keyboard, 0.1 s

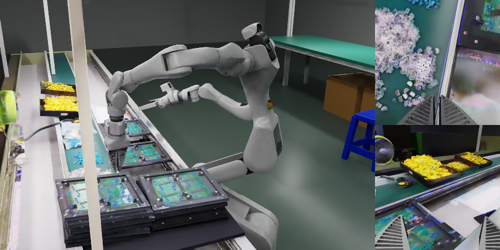R -247 698 2251, -86 33 38, 40 -2 92, 118. L -303 764 1545, -7 99 12, 86 0 51, 7. Base. Camera 806, 0 34 94, 100 0 0

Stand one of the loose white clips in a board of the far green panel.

L> r1 w12 i1 j1 x7
